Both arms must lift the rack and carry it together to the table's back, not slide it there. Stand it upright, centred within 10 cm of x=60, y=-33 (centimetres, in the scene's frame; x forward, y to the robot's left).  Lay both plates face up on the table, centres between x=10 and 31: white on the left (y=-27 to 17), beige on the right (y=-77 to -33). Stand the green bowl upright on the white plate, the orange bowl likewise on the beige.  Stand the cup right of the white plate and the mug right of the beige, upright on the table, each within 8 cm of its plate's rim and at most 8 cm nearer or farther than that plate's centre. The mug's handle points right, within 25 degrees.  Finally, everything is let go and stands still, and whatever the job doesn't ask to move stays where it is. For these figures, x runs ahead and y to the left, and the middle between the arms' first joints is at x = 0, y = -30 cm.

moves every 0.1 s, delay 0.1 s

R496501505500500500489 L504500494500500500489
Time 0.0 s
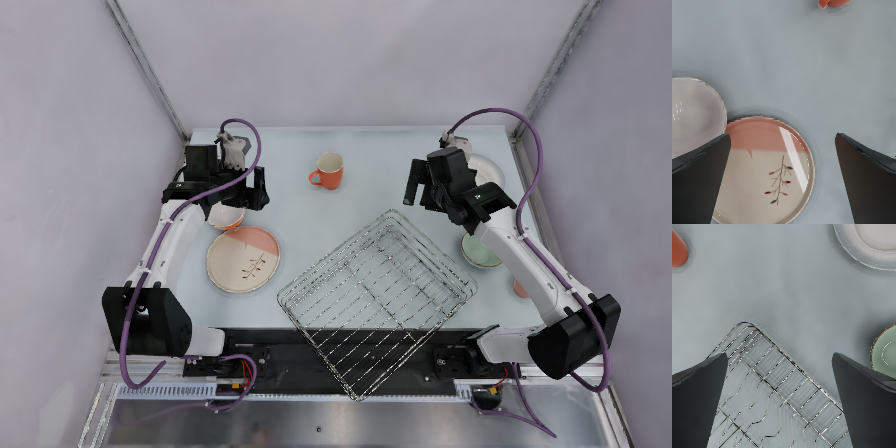C558 R550679383500566575598514489088 L442688391532567567594487468088

R492503510501500500489 L508501488500500500489
R483505520502499499481 L516501476500502501482
R475504530504499499488 L524498467501503501489
R476498530507499500492 L522492470502503500492
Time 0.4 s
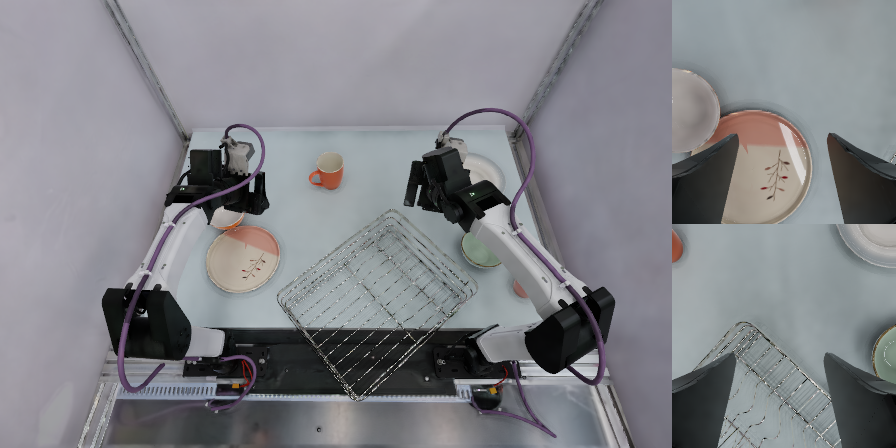C558 R548682384500568573599511489071 L445691387532569565594487467071

R475491536510500501488 L521492468502503500489
R475484540513501501489 L520496467500502501489
R470483546515501500492 L524502461499503502492
R475484538513501500500 L519501468499503501500
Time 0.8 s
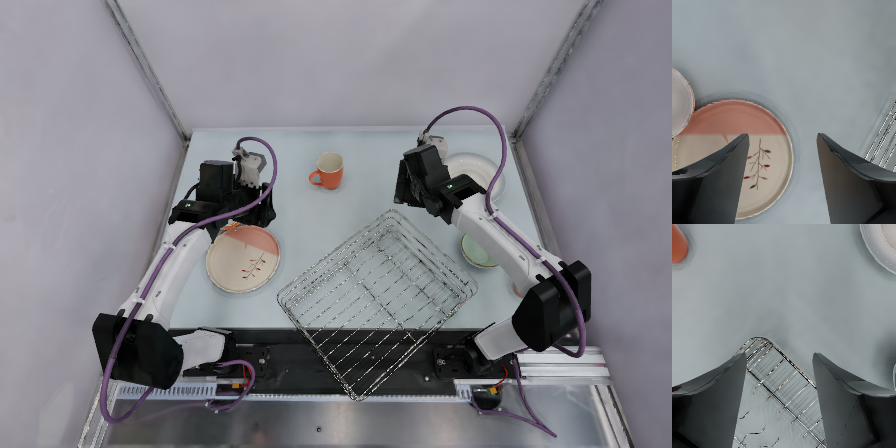C558 R541687392499568573599510492056 L452689378535568564592489462057

R476486537513501500488 L517500469499502501489
R477484538513501500488 L517500469499501502489
R472483545515501500492 L522503463498502502492
R476484538513500500500 L518502468499502502500
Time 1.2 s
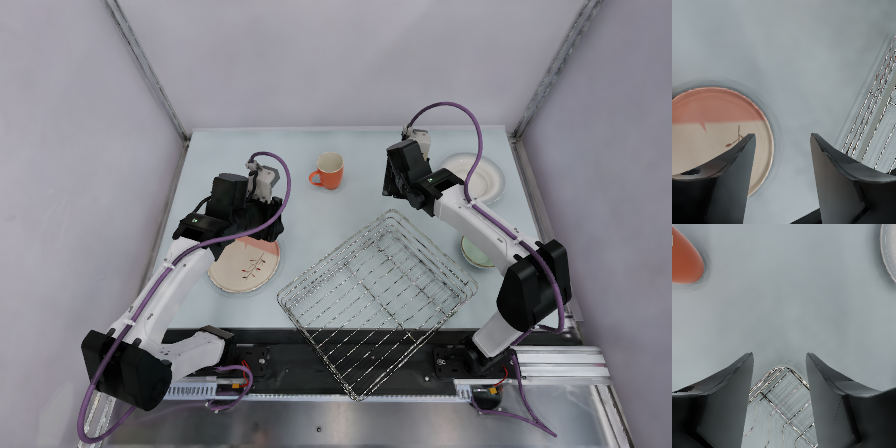C558 R534689400499564576599509493045 L460689368538569562589491456047

R476485536512500499500 L514501470499501502500
R477484535512500499500 L514501469499500502500
R473482540514500499500 L521503463499502502500
R478484533512501500500 L515503470
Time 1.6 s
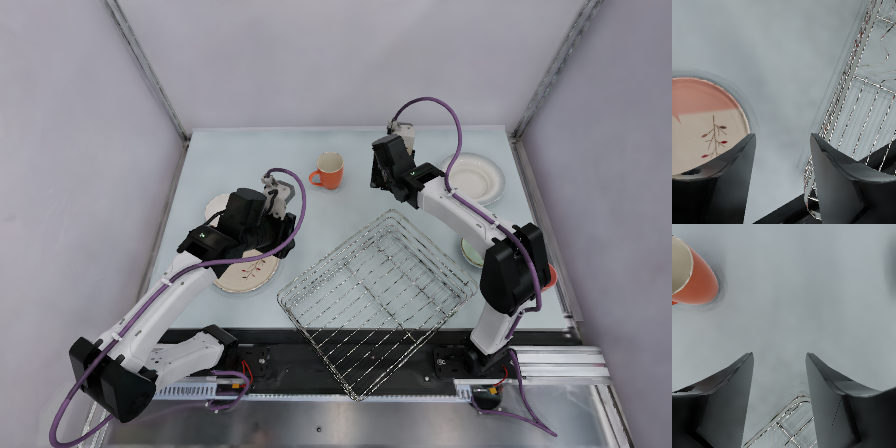C558 R527691409499561579600508495044 L467689358540570559586492450046

R480486530511501500500 L513502471499499502500
R481484530511501500500 L513502472499498502500
R478482534512501500500 L518503466499500503500
R481483528511500500500 L513501473
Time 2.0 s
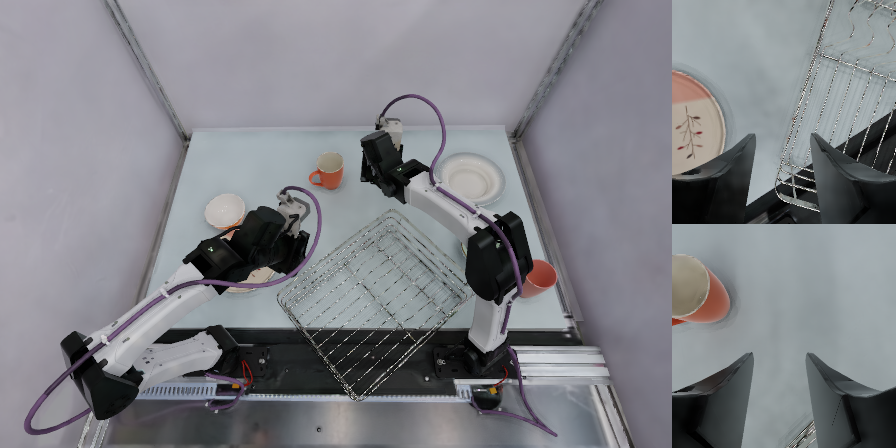C558 R521693416499557582600507496044 L474690347543571555583493445046

R481485526510500500500 L511500474500498502500
R482485525510501499500 L512499474500497501500
R480483529511501500500 L518498468501499502500
R483484524510501500500 L515497475
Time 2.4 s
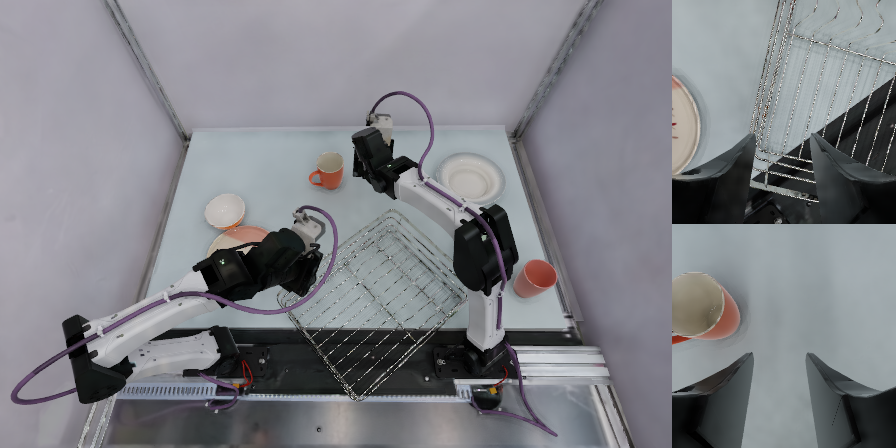C558 R517694422498554584600506498044 L480691337544573552580494441046

R484486522509501500500 L514496478501497501500
R485485522509501500500 L516492479502497500500
R482483526510501500500 L522490472502499499500
R485484521509501500500 L519490478
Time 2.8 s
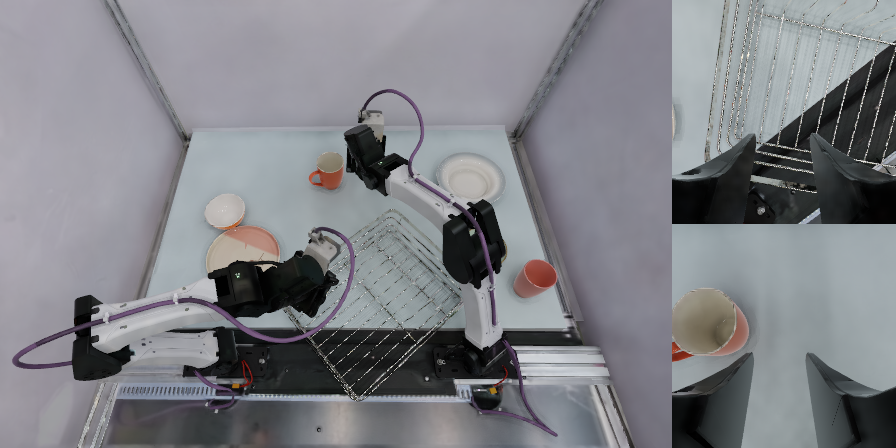C558 R513695427498552585600505499044 L486693327544576549577496437046

R485485520509501500500 L518491479502498499500
R486486519508501500500 L518491478502497499500
R484485522509501500500 L524490471502499500500
R486485519508501500500 L519491477
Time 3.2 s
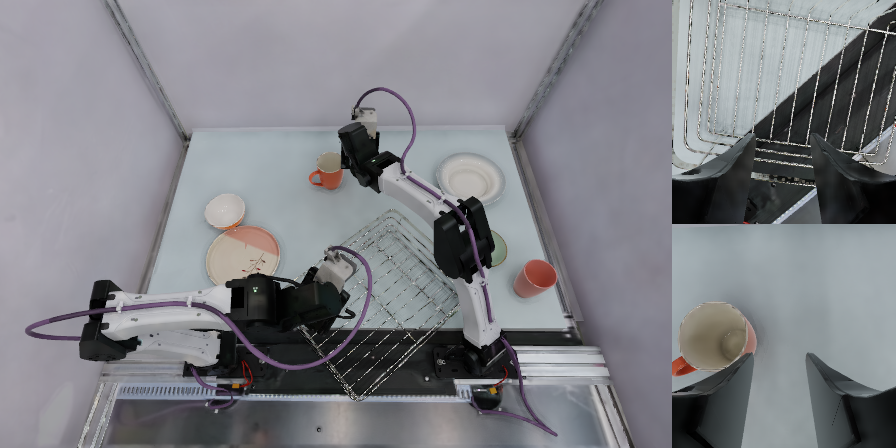C558 R509696431498550587600504500044 L493694317545577546574497433046

R487486517508501500500 L518491479502498499500
R487486516508501500500 L518491478502498499500
R486485518509501500500 L524490470502501499500
R488485516508501500500 L520492476
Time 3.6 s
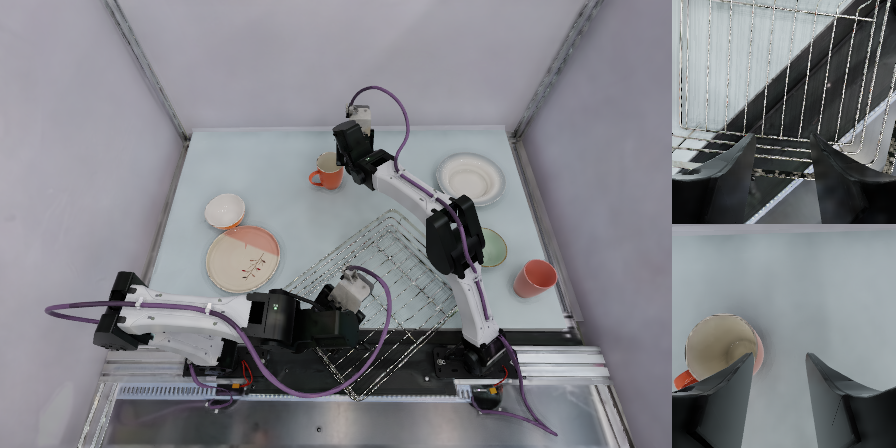C558 R506697436498548588600503500044 L501694306545578543571498429046

R488487515508501500500 L519493478502500499500
R489487515508501500500 L519492477503500499500
R487486516508501501500 L525490469503501499500
R489486514507501501500 L520492476
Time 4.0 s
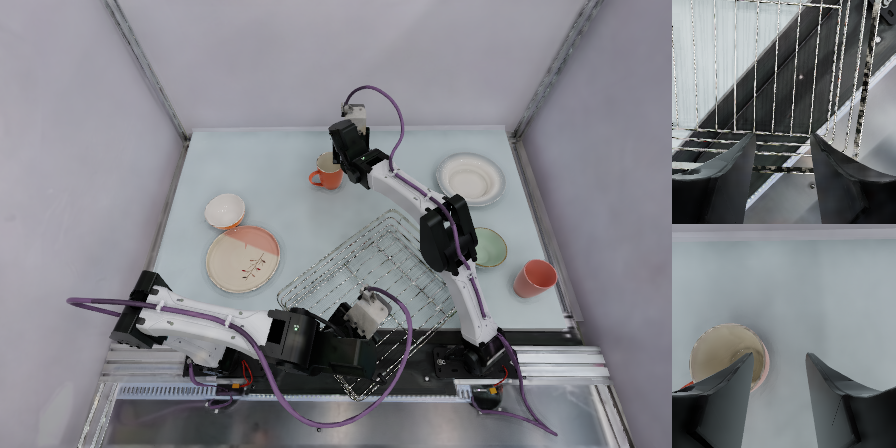C558 R504698438498546589600502501044 L506694298546579541568498427046

R489487513507501501500 L518494478502500500500
R490488512507501501500 L516493482502500500500
R490489512507501501500 L518492479
R491489511507501501500 L515493482503501499500
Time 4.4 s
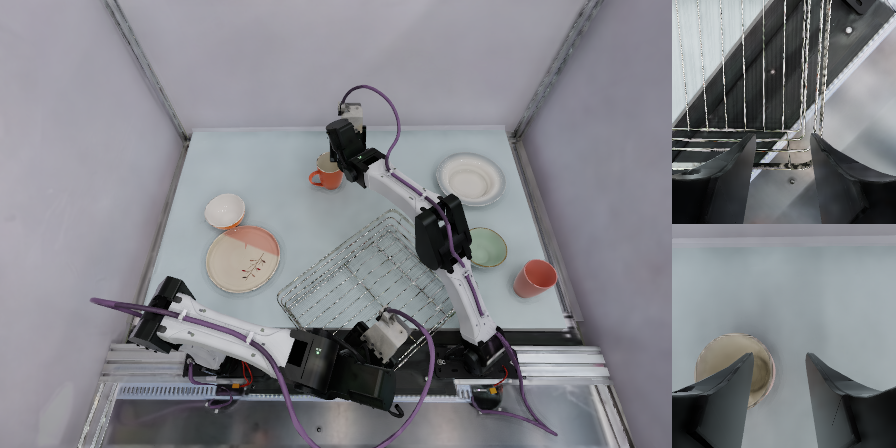C558 R502699441498545589600502502044 L513694289546580539566499425046

R492489510507501501500 L511496487503500499500
R492487509507501501500 L510496492503499499500
R492485509507501501500 L510495493503499498500
R492485508507501501500 L510495493503499498500
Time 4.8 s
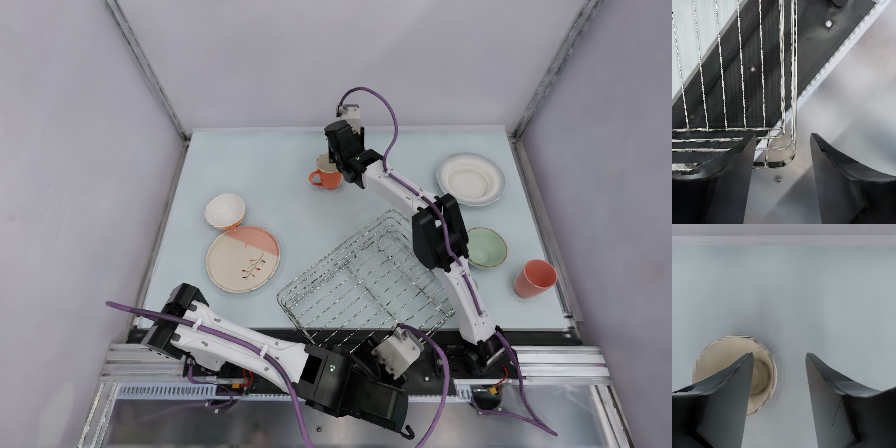C558 R501701442497545589600502502044 L517696283546580537564499423046

R493485508507501501500 L508495494503499498500
R494487507507502501500 L508495497503498498500
R494488507507502502500 L507497500503498498500
R494490507506502502500 L506499502503498498500
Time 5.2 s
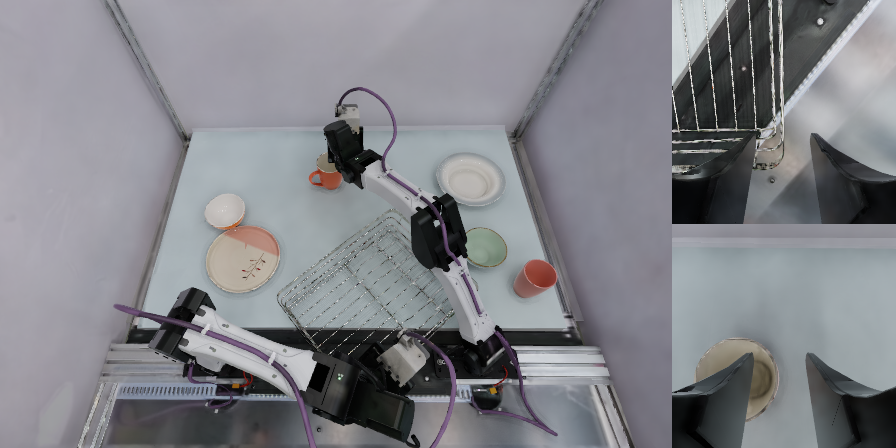C558 R500701442497544590600501502044 L518697281546581537563499423046

R494491506506501501500 L506499502503499497500
R495491505505501501500 L506498502503499497500
R495491505505501501500 L505498503503499497500
R495491505505502501500 L503498503504499498500
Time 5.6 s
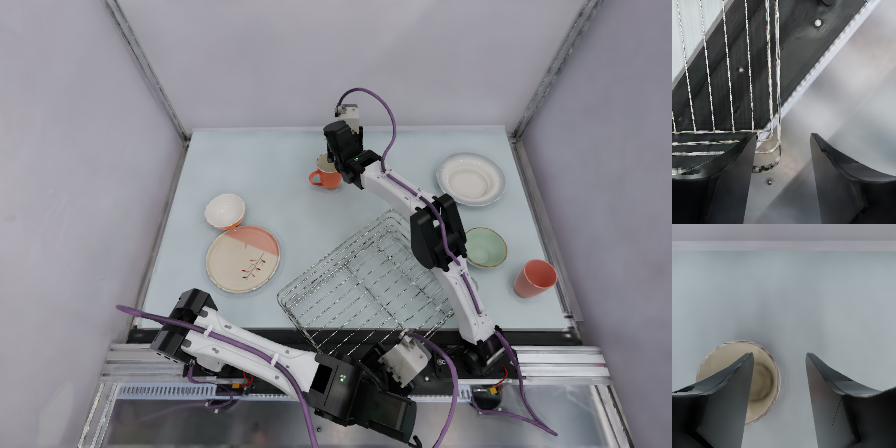C558 R500701443497543590600502502044 L519697281547581537563499423046

R495491505505502501500 L502499504504499499500
R495491505505502501500 L502499504504499499500
R495490504505501501500 L502499504504499499500
R497488503504501501500 L502499503503499499500
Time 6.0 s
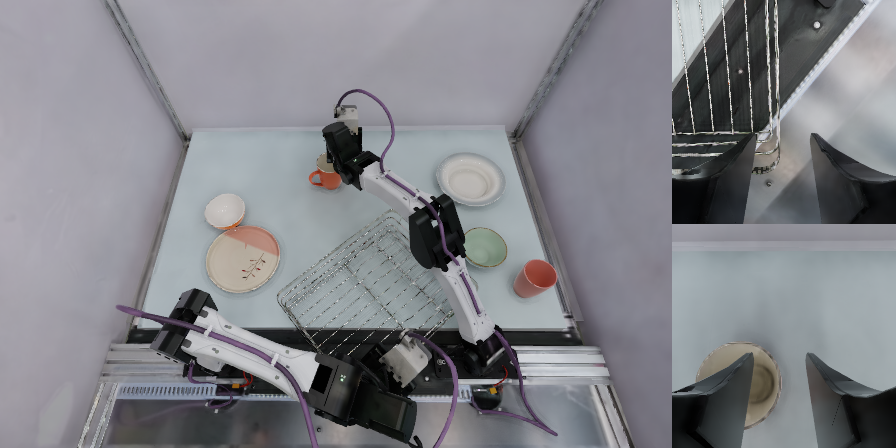C558 R499702443498542591600502501044 L519697281547580538564499423046

R499489503503501501500 L501499502
R501492502
R501496501
R502502500
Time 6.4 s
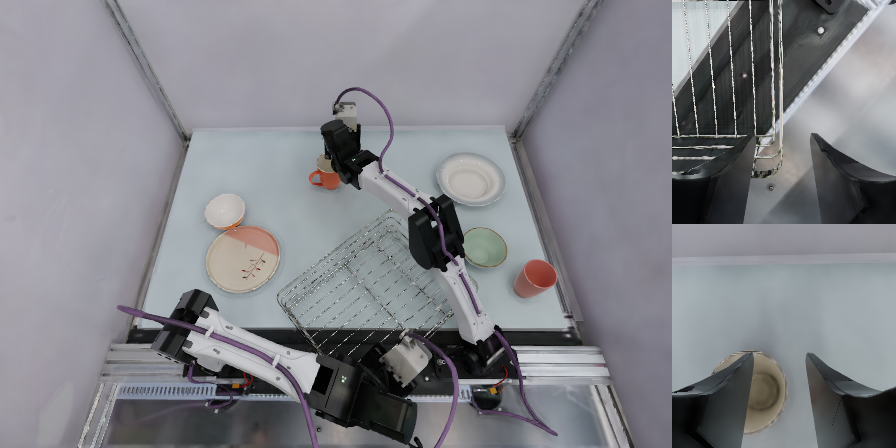C558 R498698444498539592600503501044 L519697282547579540564501423046

R502504499
R501504499
R501504499
R501503499
R501504499
R501503499
R501503499
R501503499
R502507498
R502511498
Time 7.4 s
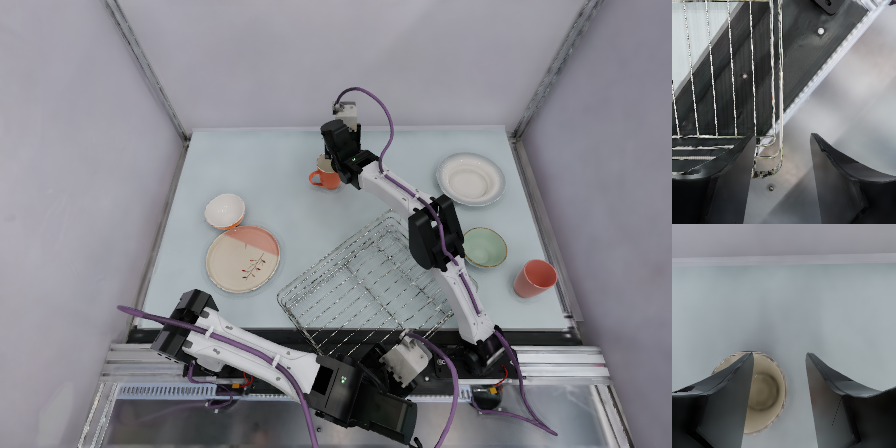C558 R498698444498539592600503501044 L519697282547579540564501423046

R503518497
R503522497
R502518499
R499510501503499503500
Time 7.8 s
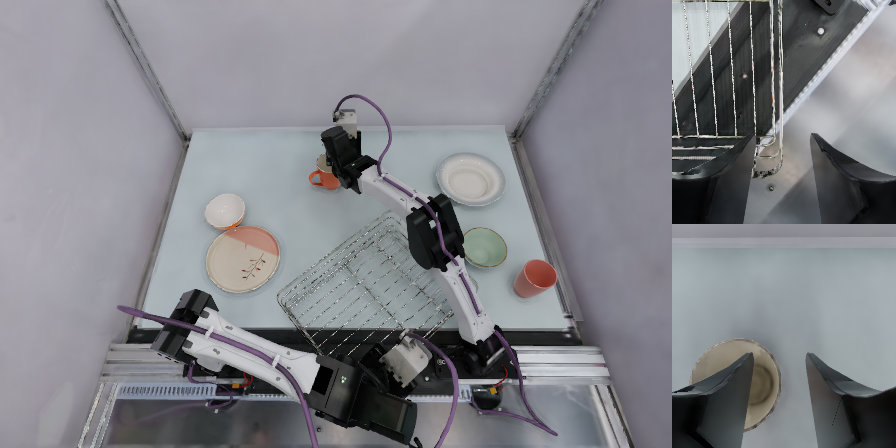C558 R499706443500542591600500500044 L519697282547579540564501423046

R498505503504499504500
R498506503504499503500
R497503502503499503500
R497503502503499503500
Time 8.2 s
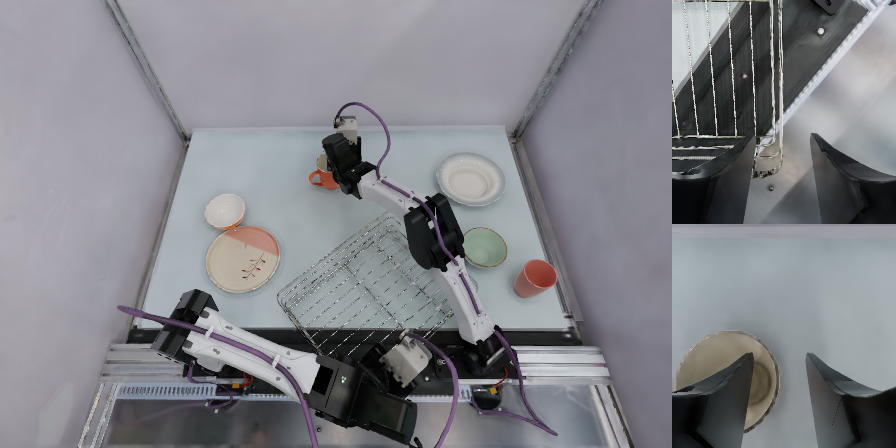C558 R500710442499542591600500500044 L519697282547579540564501423046

R497504502502499502500
R499509501
R499509501
R499513501
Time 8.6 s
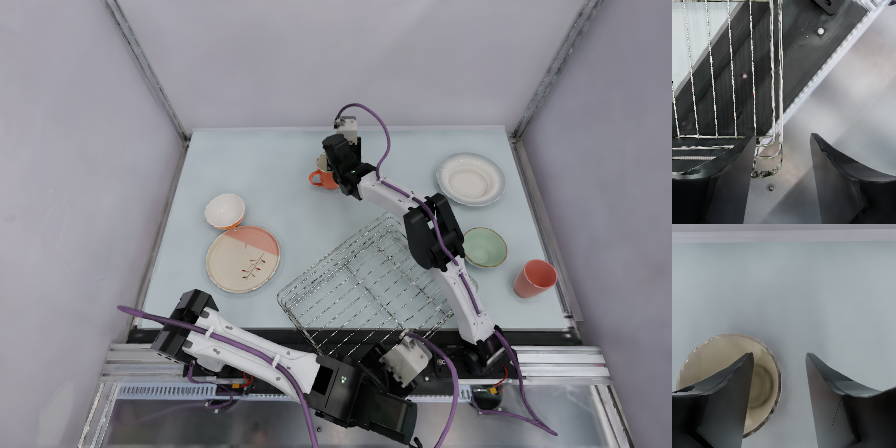C558 R499710443499540592600502501044 L519697282547579540564501423046

R499514501
R499513501
R499512500
R499509500
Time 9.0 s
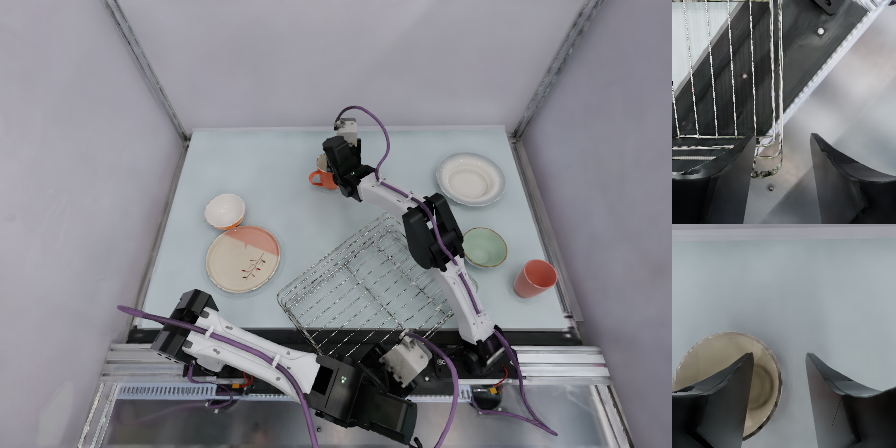C558 R499711443499540592600502501044 L519697282547579540564501423046

R499507500
R500506500
R499504500
R499502500
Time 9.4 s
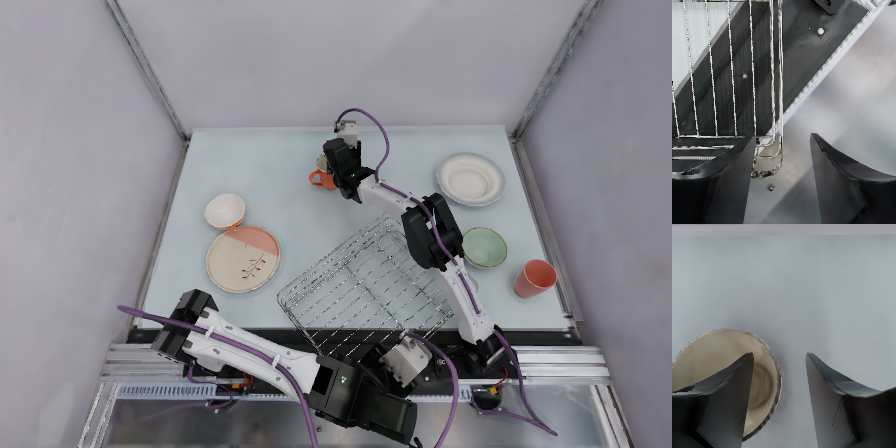C558 R499713443498540592600502501044 L519697282547579540564501423046

hold
R500501500500500500460
R500501499500500500460
R501502499499500500469
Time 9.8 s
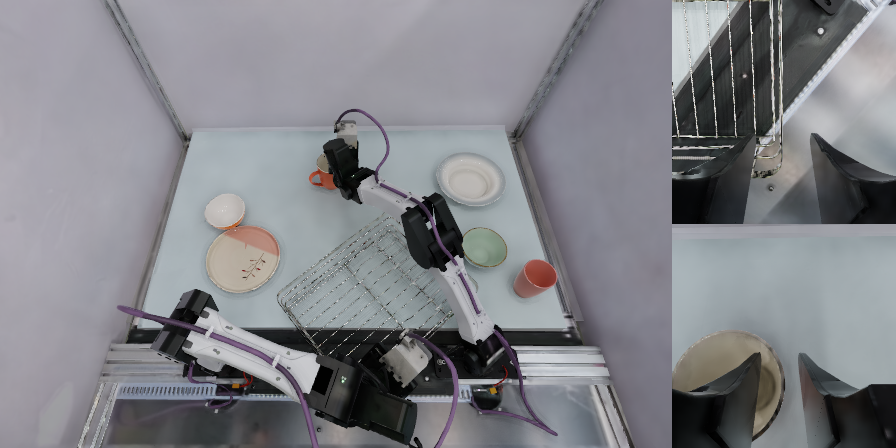C558 R498713443497538592600504502011 L519697282547579540564501423046

R502503498498500499490
R502503498499500499490
R501503498499500499490
R501503498
R502503498
R502503498
R501503498
R501503498
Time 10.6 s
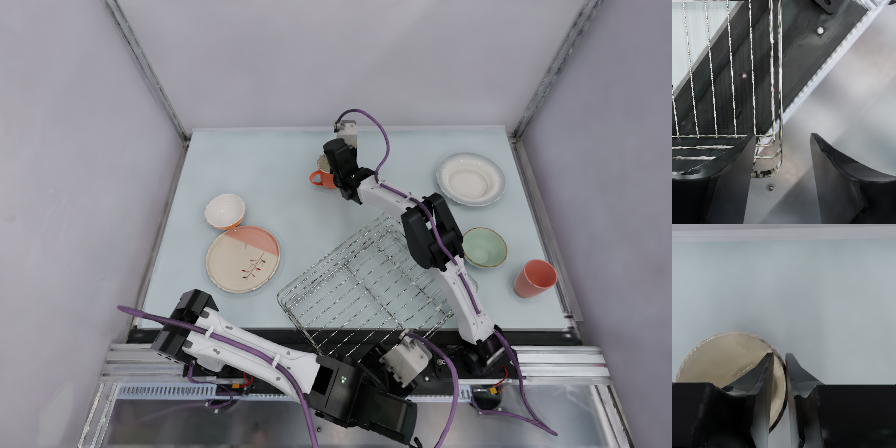C558 R498713443497538592600504502011 L519697282547579540564500423046

R502503498
R502503499
R502503499
R501503498
R501503498
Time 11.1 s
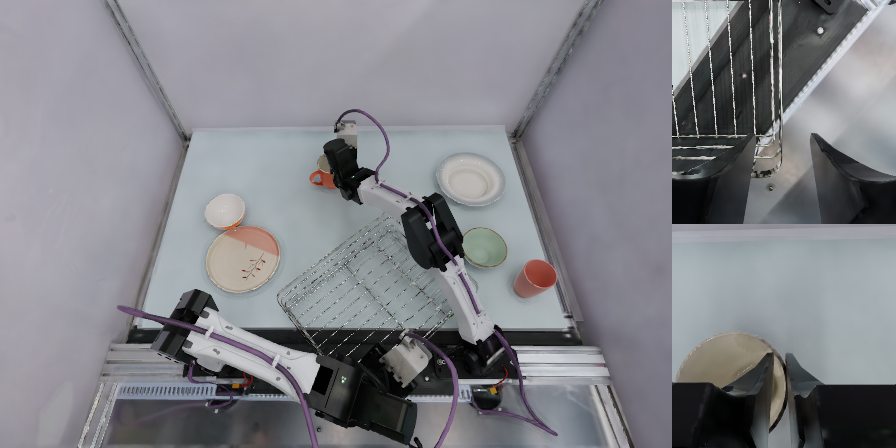C558 R498713443497538592600504502011 L519697282547579540564500423046

R501503498
R502503499
R502503499
R501496499
R501489499
R504480498
R507471497499499499490
R515465493500496499490
R522458490501493500490
R531451489503490502490
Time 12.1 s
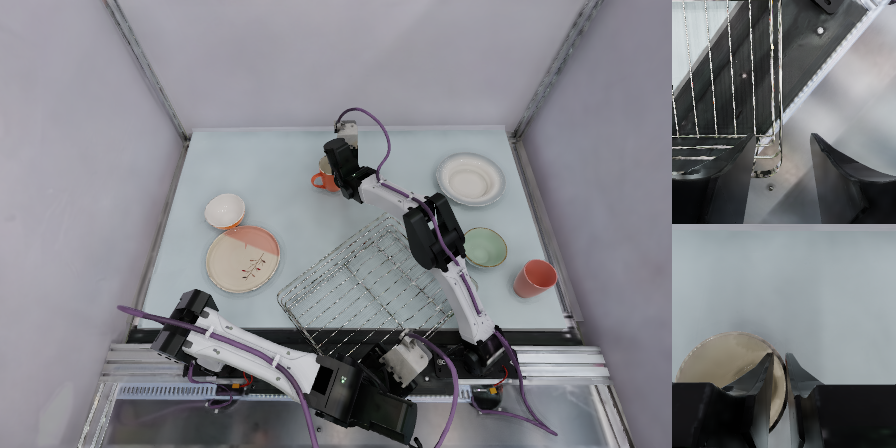C558 R501713440496544590600500504010 L519697282547579540564500423046

R537444492506488503491
R534439497508488504491
R532432499511487506492
R527426500514486508492
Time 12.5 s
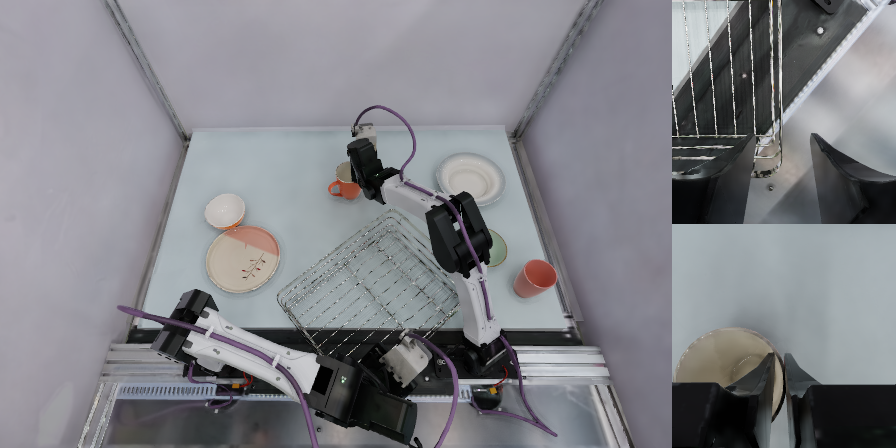C558 R514713433491552585599497512009 L519697282547579540564500423046

R512426504516488509493
R500426511518491510493
R488427518520494511493
R485431518520496511493
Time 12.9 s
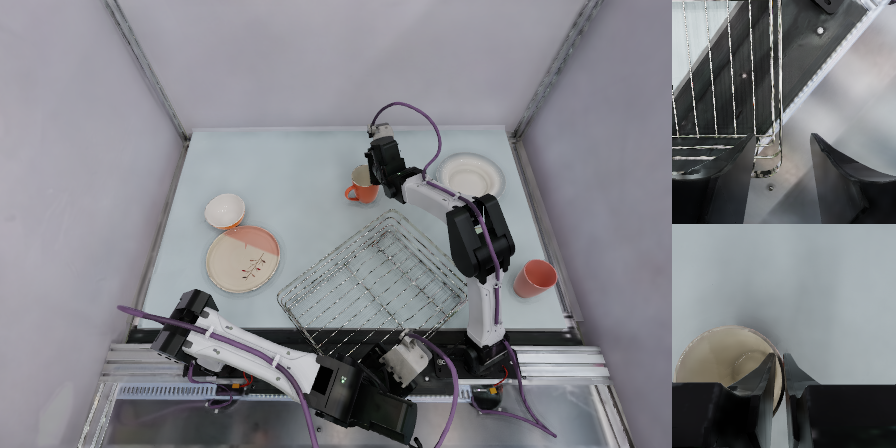C558 R523711430486556582598496520008 L519697282547579540564500423046

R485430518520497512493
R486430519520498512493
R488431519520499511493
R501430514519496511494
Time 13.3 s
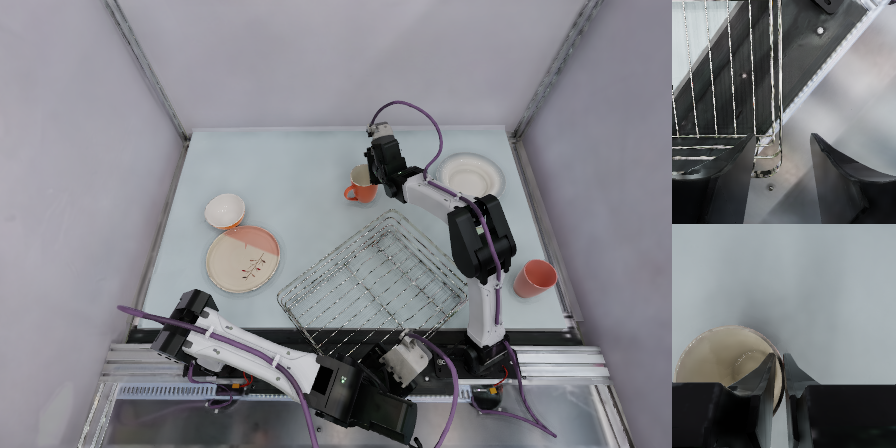C558 R522709430483555582597497523008 L519697282547579540564500423046

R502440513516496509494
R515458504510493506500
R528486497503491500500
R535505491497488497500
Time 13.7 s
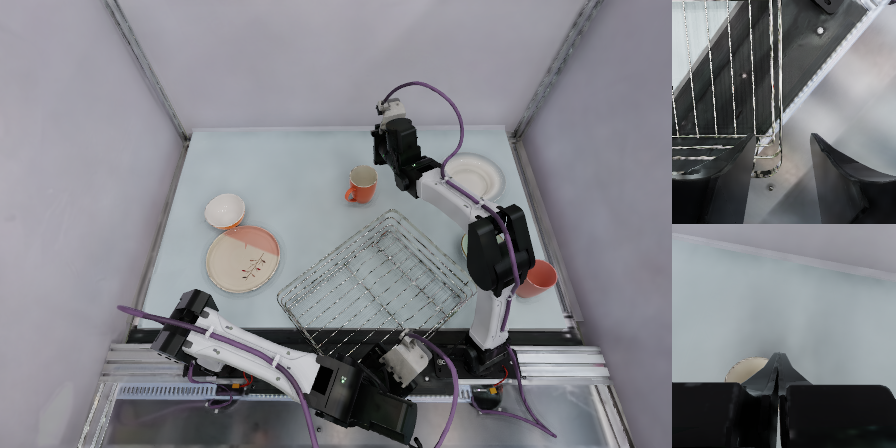C558 R523684431473535590596504527000 L519697282547579540564500423046

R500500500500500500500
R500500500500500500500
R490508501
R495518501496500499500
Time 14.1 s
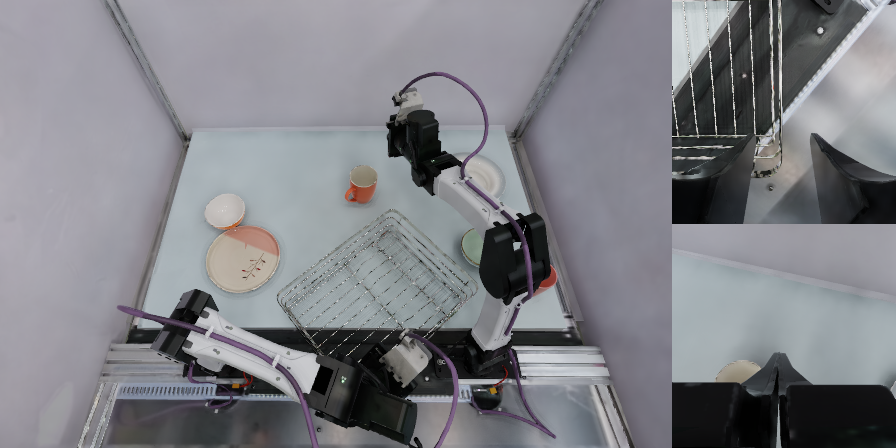C558 R528676430470531590595504531000 L519697282547579540564500423046

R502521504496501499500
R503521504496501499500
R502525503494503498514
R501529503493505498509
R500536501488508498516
